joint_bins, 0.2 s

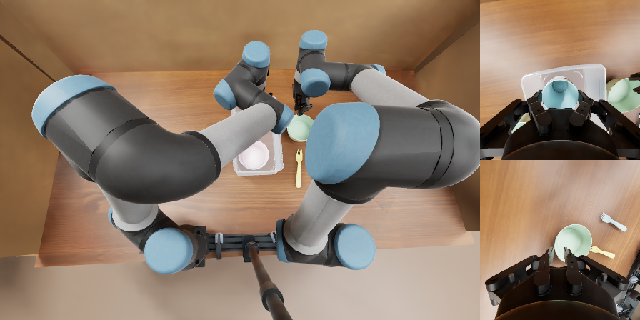R joints -186 -70 108 -116 -95 70, 506 -187 95, -23 -6 -97, -94 -24 23, 24. L joints -220 -70 109 -129 -90 -32, 509 0 111, 1 0 -100, -14 -99 0, 73. Camera 40 55 918, 30 0 -95, -2 -100 0

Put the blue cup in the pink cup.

128 128 128 128 128 128 71 128 128 127 129 128 128 255
